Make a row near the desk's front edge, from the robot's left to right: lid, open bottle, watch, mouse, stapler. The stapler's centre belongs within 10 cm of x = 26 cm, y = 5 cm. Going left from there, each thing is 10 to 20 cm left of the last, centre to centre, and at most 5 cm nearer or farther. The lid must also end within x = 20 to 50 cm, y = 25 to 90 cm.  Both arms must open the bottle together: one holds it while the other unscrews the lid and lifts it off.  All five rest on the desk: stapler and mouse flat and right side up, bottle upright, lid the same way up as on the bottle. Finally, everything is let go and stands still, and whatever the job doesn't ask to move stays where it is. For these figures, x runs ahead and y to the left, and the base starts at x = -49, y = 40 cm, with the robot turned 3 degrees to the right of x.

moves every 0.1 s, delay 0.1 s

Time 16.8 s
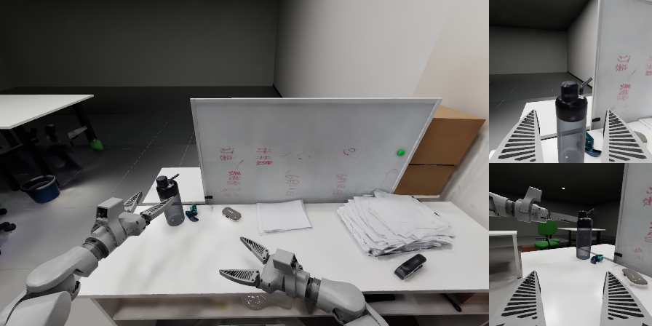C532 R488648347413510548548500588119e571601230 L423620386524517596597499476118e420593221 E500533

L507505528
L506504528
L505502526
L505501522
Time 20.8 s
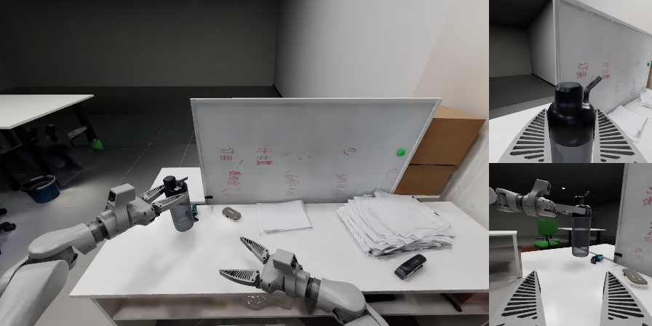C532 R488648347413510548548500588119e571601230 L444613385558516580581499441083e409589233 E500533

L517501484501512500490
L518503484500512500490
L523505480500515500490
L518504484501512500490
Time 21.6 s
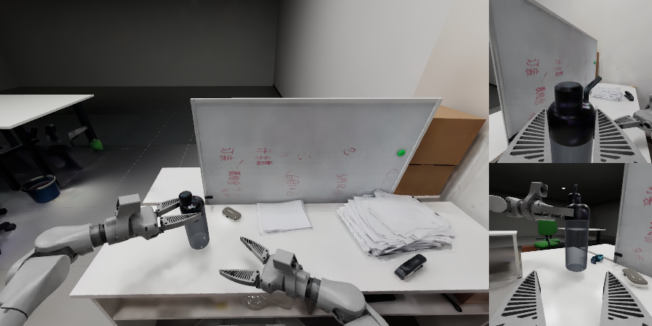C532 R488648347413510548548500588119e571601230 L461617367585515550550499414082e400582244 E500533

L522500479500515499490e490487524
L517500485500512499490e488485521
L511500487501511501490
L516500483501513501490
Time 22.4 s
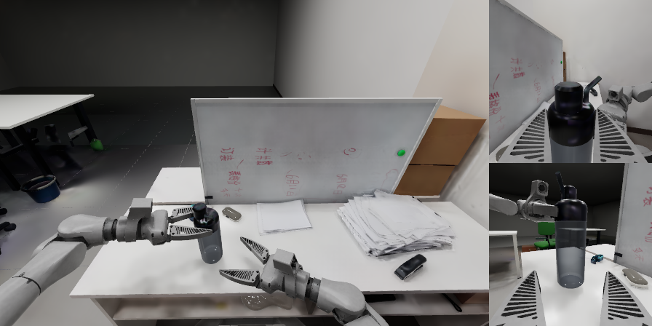C532 R488648347413510548548500588119e571601230 L475619353597514521522499402082e395574258 E500533

L504503496e495490509
L502504499
L502504499
L503504497
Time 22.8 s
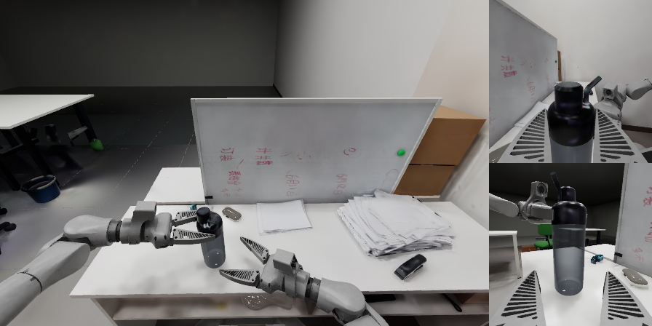C532 R488648347413510548548500588119e571601230 L477620351597514518518500402082e394571261 E500533

L503505496e495491504
L503505497e494489507
L497504501
L497502505
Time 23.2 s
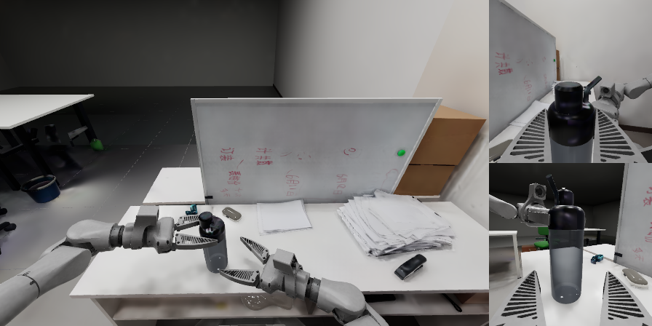C532 R488648347413510548548500588119e571601230 L479622350597514518518499402082e393569262 E500533

L500504502
Le498495504
Le497494504
L497500502
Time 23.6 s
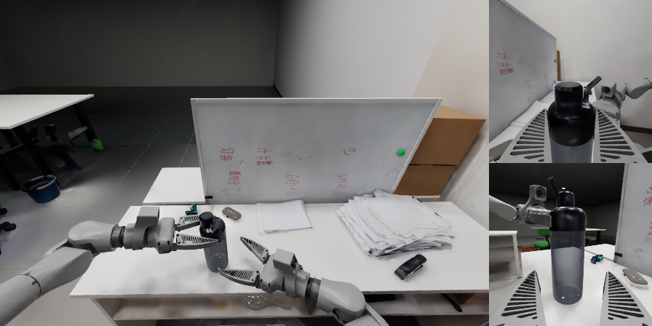C532 R488648347413510548548500588119e571601230 L479623349597514518518499402082e393569263 E500533

L498500502
hold
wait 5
R493501503
R486502505
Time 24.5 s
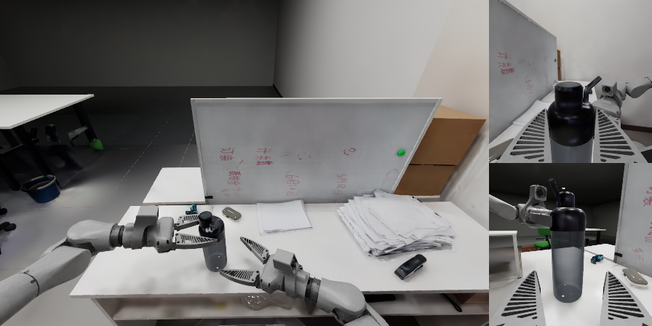C532 R488648347413510548548500588119e570601231 L479623350597514518518499402082e393568264 E500533

R477503509
R474504511
R482502509499500500500
R486501508
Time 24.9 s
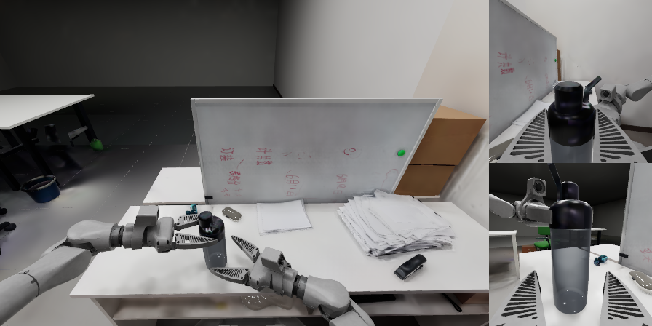C532 R480649350413510548548501588119e566602234 L479623350597514518518499402082e393568264 E500533

R485502508
R485501507
R491501505
R493501504
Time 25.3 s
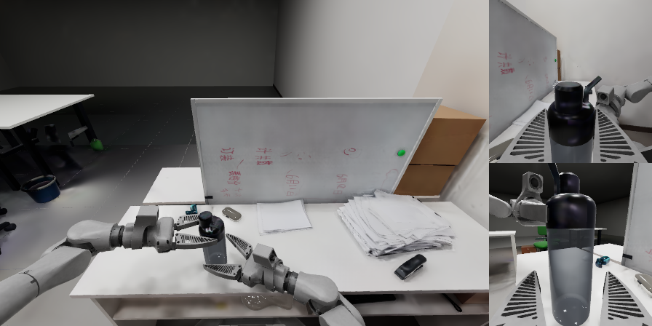C532 R475650352413511548548501588119e563602236 L479623350597514518518499402082e393568264 E500533

R492501504
R492501504
R494501504
R495501503
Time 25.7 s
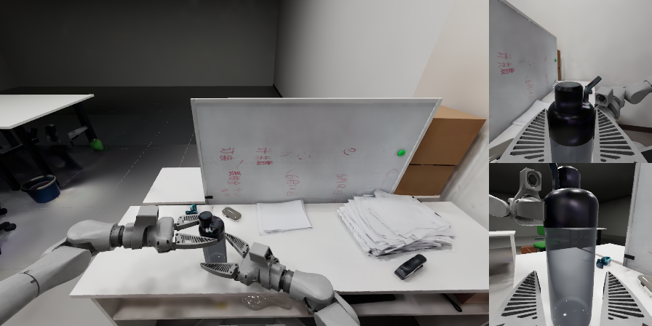C532 R472650354413511548548501588119e562602238 L479623350597514518518499402082e393568264 E500533

R495501502
R494501502
R494500503
R496499502
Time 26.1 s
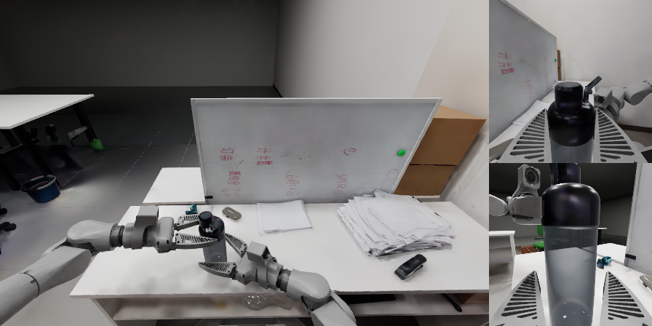C532 R471651355413511548548502588119e561602239 L479623350597514518518499402082e393568264 E500533

R498499501501500500460
R498500500501500500460
R498499500501500500460
R499499501500500500460
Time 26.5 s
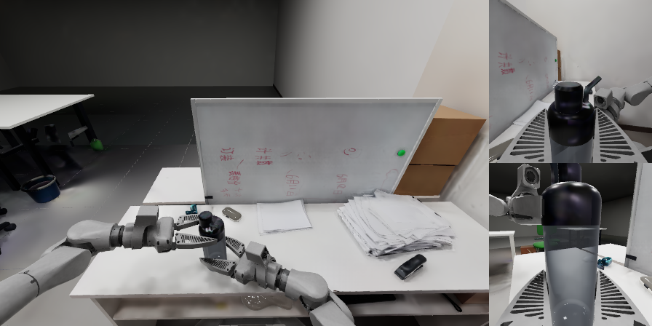C532 R470651355413510548548501588090e560602240 L479623350597514518519499402082e393568264 E500533

R499499501500500500460
R499499500500500500460
R499500500
R500500500
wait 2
L500500500500495500490
L500500500500490500490
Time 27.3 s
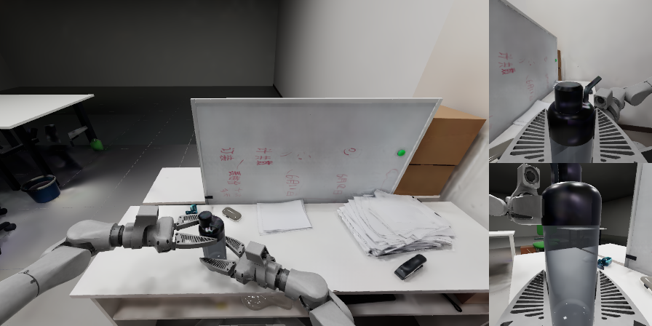C532 R470651355413511548548501588090e560602240 L479623350597514520520499402082e392568262 E500533

L499501498500485500490
L499501498500482500490
R499500498 L499501497499481500490
R499500497 L499501497499481500490
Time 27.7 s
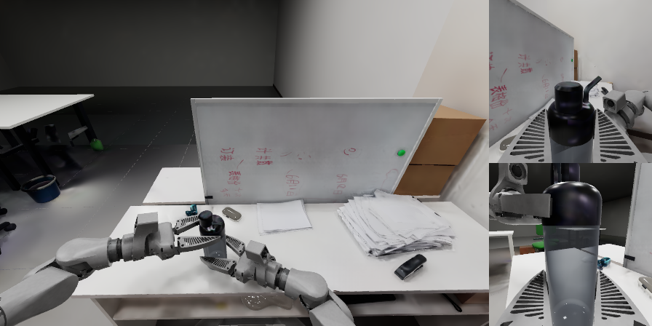C532 R470650356413510549549501587090e560602240 L479623352589514543544499410082e387563249 E500533

R499501497 L499502496500481500490
R499501497 L499502496500481500490
R499501497 L499501496500481500490
R499501497 L499501496500481500490
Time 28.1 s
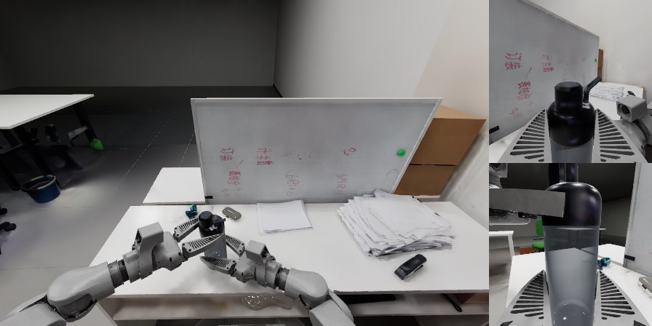C532 R470650356413510548549501587090e560602240 L479623353576514564565500424082e385560239 E500533

R500501498 L499501497500481500490
R500500498 L499501498500481500490
L499500498500481499490
L499500499499480499490
